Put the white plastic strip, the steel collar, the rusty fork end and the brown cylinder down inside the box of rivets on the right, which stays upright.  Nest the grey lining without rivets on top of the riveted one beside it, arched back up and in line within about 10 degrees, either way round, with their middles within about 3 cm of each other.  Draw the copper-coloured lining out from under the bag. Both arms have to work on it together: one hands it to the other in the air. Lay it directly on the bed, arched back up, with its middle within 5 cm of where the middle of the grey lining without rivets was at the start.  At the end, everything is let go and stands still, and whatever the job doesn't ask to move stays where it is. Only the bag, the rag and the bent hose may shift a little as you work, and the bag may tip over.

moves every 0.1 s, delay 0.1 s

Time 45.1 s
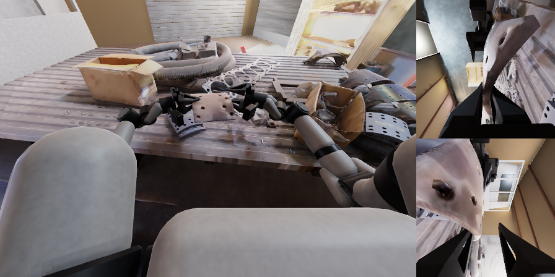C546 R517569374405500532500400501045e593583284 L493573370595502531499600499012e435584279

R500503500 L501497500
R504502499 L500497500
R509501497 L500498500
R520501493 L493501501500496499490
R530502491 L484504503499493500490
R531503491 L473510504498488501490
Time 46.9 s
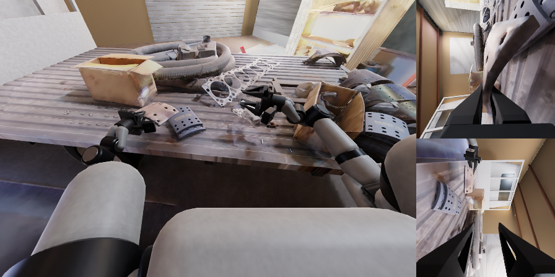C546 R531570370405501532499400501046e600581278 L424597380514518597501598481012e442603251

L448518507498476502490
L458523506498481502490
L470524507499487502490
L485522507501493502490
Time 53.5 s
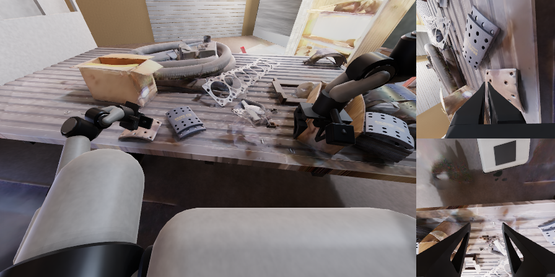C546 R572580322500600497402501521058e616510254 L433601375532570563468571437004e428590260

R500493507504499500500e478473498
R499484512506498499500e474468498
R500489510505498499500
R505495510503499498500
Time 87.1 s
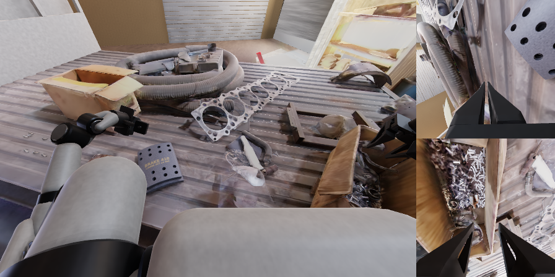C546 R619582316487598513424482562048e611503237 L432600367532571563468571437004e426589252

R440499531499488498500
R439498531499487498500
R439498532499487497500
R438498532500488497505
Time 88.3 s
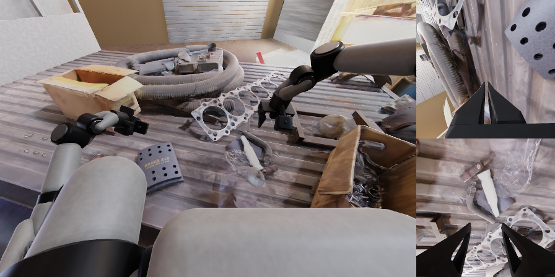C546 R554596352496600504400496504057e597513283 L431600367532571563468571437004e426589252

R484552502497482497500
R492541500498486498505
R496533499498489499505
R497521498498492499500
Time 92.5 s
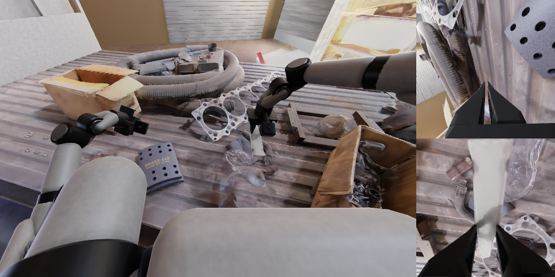C546 R552596352498600499401498514032e594515286 L431600367532571563468571437005e426589252

R549454473502521498490
R555469466501519498490
R556477463501518499490
R558488461501516499490
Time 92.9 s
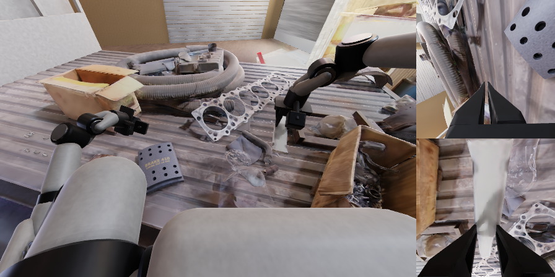C546 R572583339499600500408499539032e603503266 L432600367532571563468571437005e426589252

R559494460501515499490
R558497461501514500490
R557497460501513500490
R556497459501513500490
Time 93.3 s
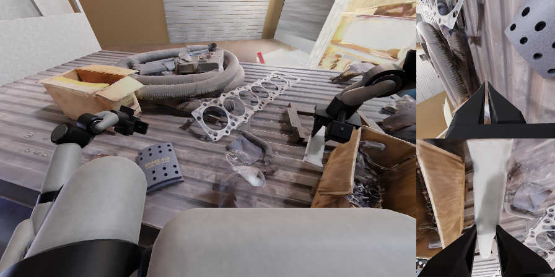C546 R595582323500600499418501557032e609501245 L432600367532571563468571437005e426589252

R555498459501513500490
R554498460501512500490
R552498461501512500490
R548498466501511500490
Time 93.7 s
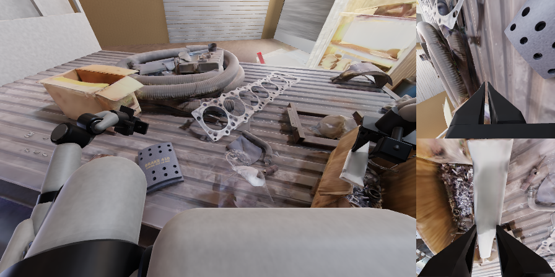C546 R615582307500600499428501569032e610502230 L432600367532571563468571437005e426589252

R541500470501510500490
R530504478501507500490
R522508483500505500490
R512510490
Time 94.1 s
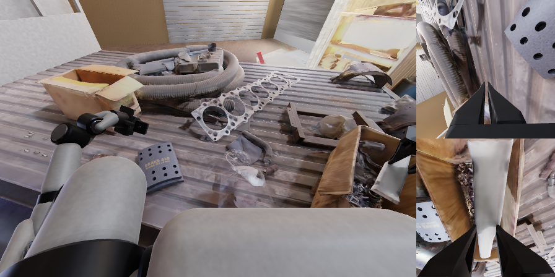C546 R629583298501600501436500577032e609503223 L432600367532571563468571437005e426589252

R504511495
R500508498
R501504499
hold
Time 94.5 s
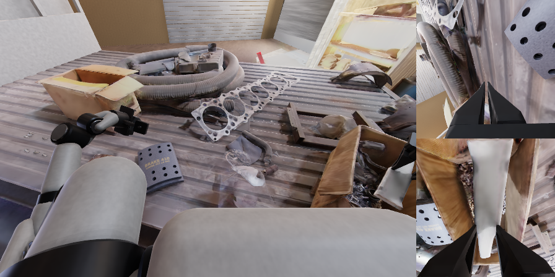C546 R630585296500600500436500577032e609504223 L432600367532571563468571437005e426589252

hold
R501506500
R501512500
R500527499
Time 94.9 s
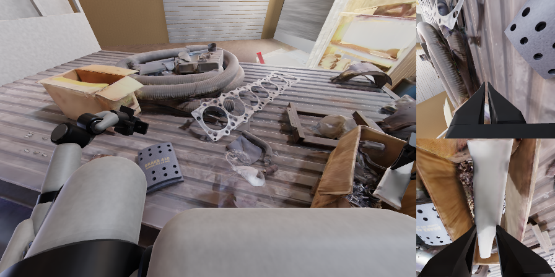C546 R630588297500600501437499577032e610504225 L432600367532571563468571437005e426589252

R500539499
R499549498
R499552499
R498549499
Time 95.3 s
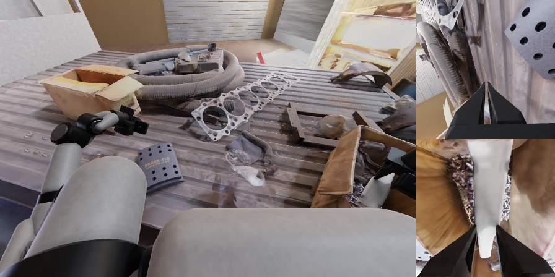C546 R630604297500600501437499578032e611505231 L432600367532571563468571437005e426589252

R500544498
R500533499
R500526498
R500518499
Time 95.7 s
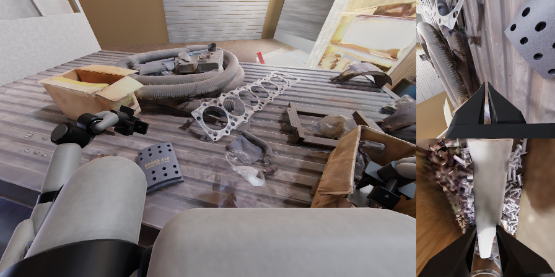C546 R629618297500600501437499577032e613508240 L432600367532571563468571437005e426589252

R501513498
R501506499500500500522
R502503499500500500522
R502501500500500500520
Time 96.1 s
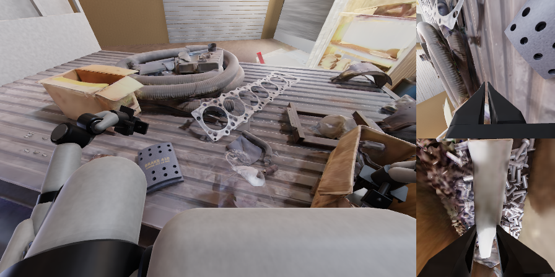C546 R629622297500600501437499578049e613509242 L432600367532571563468571437005e426589252

hold
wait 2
R500495499
R500489499
R500474499
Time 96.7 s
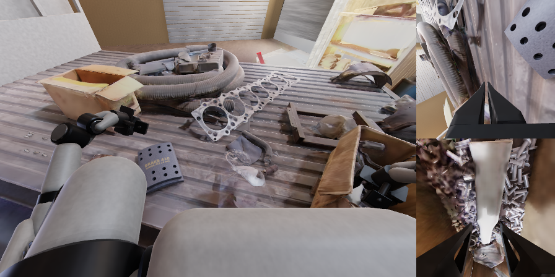C546 R630621297500600500437500578052e613508240 L432600367532571563468571437005e426589252

R501462499
R500451502
R500446503
R499444502
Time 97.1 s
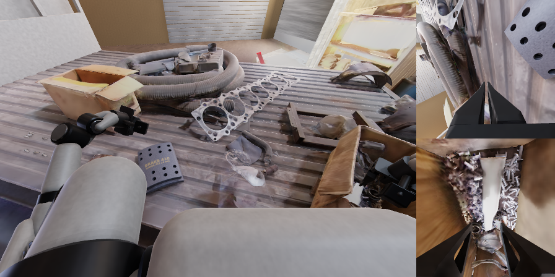C546 R630604296500600499437501578052e611505232 L432600367532571563468571437005e426589252

R498445501
R490454505
R482461509501501500500
R467475514501501500500
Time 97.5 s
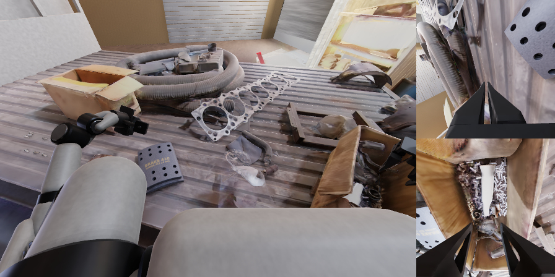C546 R627586297500600499437501578052e610504224 L432600367532571563468571437005e426589252

R458484521501503500500
R448493524500503500500
R444496526500503500500
R439498527500502500500
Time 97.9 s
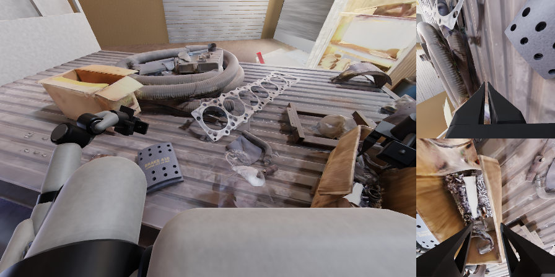C546 R608582308500600501442499581052e609503225 L432600367532571563468571437005e426589252

R440500526499503500500
R441506525499503500496
R441511525499503500500
R445524523499504500500
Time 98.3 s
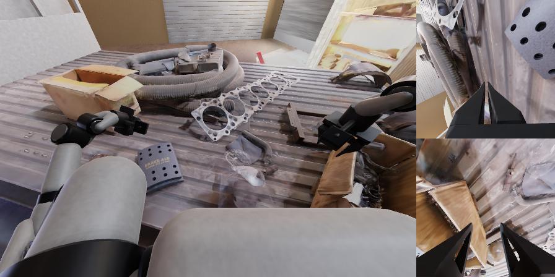C546 R586584318501600501447500585049e609501238 L432600367532571563468571437005e426589252

R447535521499504500500
R458546514499504501500
R466553509498504501500
R480552505498505501500
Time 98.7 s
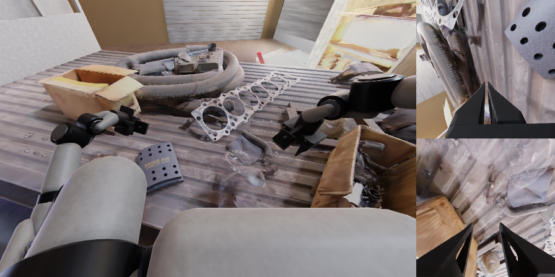C546 R569600327501600502453498588049e607504256 L431600367532571563468571437005e426589252

R488549501498504501500
R496540498499503500500
R499533498499503500500
R498522499
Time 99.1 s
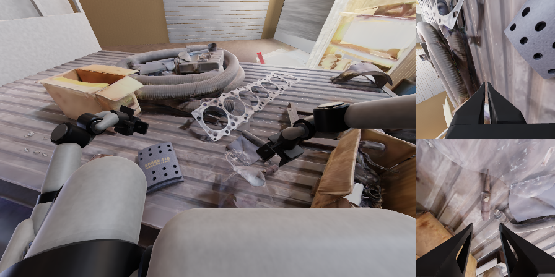C546 R566616327499600501457499590049e606510268 L432600367532571563468571437005e426589252

R501514499
R500505500
R501502500
hold
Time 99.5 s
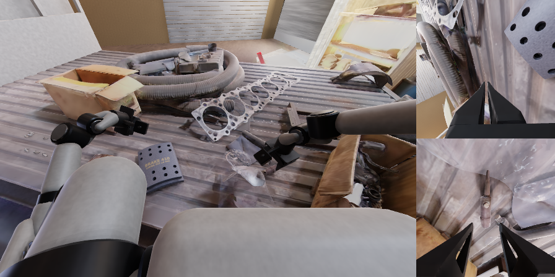C546 R565620327499600500458500591049e606513270 L432600367532571563468571437005e426589252

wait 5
R500505500
R500510499
R500517497
R499521497
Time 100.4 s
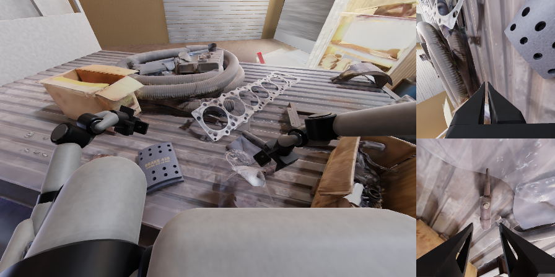C546 R566623327500600501458499591049e606515272 L432600367532571563468571437005e426589252

R499523497
R498522497
R498516497
R499511498
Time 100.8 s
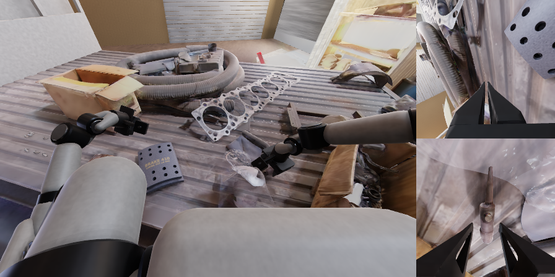C546 R566632326500600500458500591049e605519275 L432600367532571563468571437005e426589252

R499505500
hold
R500499500500500500460
R500499501500500500460
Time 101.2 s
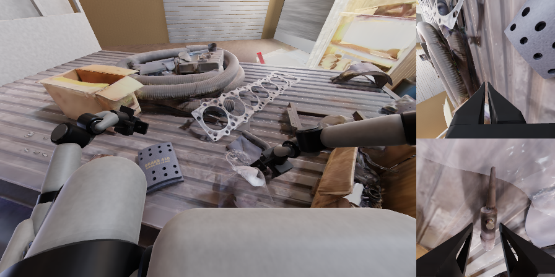C546 R565633326500600500458500591034e605520276 L432600367532571563468571437005e426589252

R500499500500500500466
R500499500500500500473
R500499500500500500473
R500499500500500500473
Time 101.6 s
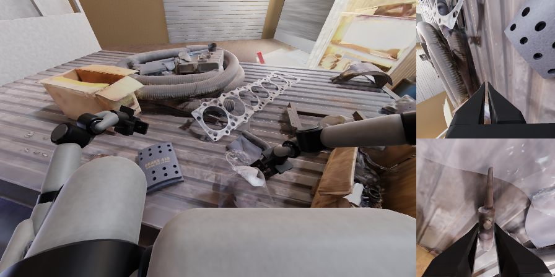C546 R565633326500600500458500591028e605519275 L432600367532571563468571437005e426589252

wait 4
R500493500
R500487500
R500471500
R500457501
R501442502
R503432502
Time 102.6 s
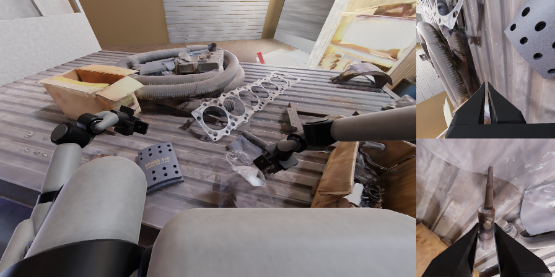C546 R566620324501600498458502591028e606512268 L432600367532571563468571437005e426589252

R510428499501499500490
R518430496500498499490
R533440488497497498490
R541447484497495497490
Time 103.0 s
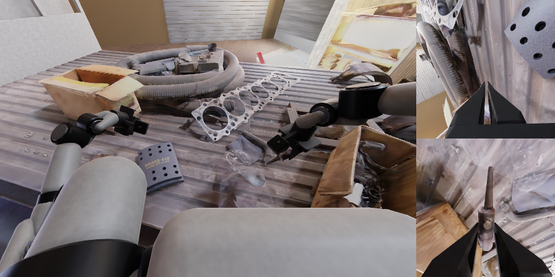C546 R573594321502600496455505589028e608502251 L432600367532571563468571437005e426589252

R552462478496494496490
R560472477496493495490
R564485474494494495490
R564492473494493496490
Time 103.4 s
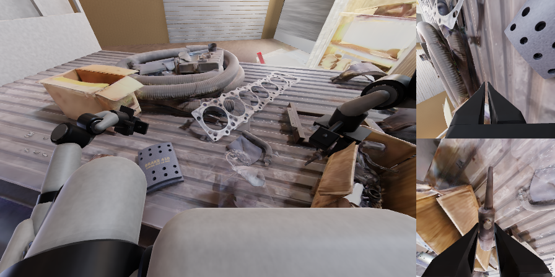C546 R597583310509599488444515582028e609501234 L432600367532571563468571437005e426589252

R563497473494493496490
R562498472494493495490
R554498475494493495490
R548498478495494496490
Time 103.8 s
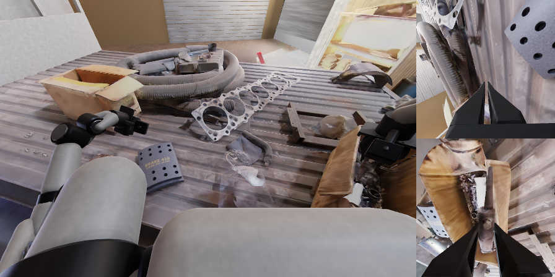C546 R618582301516597482438524575028e610502229 L432600367532571563468571437005e426589252

R536502483496496498490
R528507487497497499490
R514510493
R506509497
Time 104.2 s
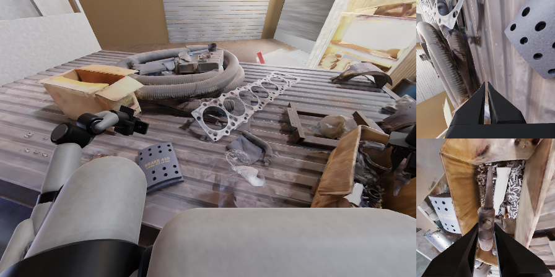C546 R630585295520595478436530571028e610503229 L432600367532571563468571437005e426589252

R500505499
hold
hold
hold
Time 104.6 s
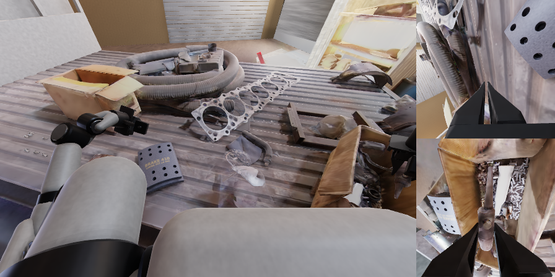C546 R630586295520596479436529571028e610503229 L432600367532571563468571437005e426589252

R501506499
R502512498
R505527494
R508539491
R509549488
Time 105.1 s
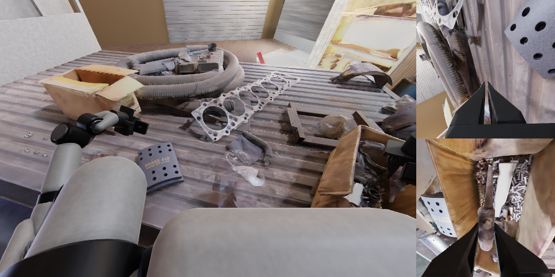C546 R632595293520596480435528570028e611504232 L432600367532571563468571437005e426589252

R511552488
R510550488
R509546489
R507535492
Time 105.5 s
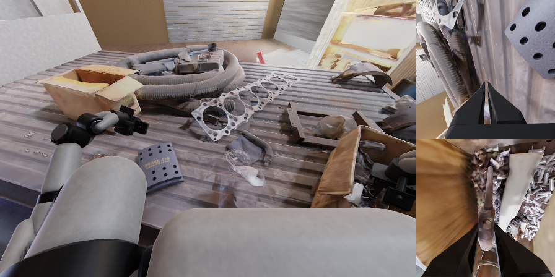C546 R636615289519596479435528571028e613507239 L432600367532571563468571437005e426589252

R506528494
R504518497
R504512498
R502506499500500499514
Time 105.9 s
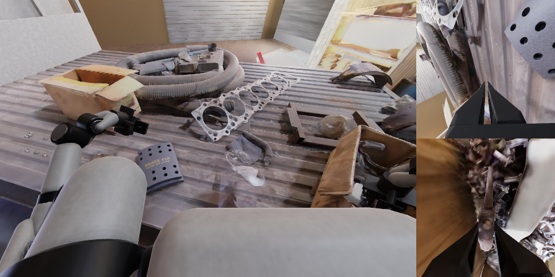C546 R638624286519596478435529570028e614510244 L432600367532571563468571437005e426589252

R502502500500500499512
R501500501500500500511
hold
hold
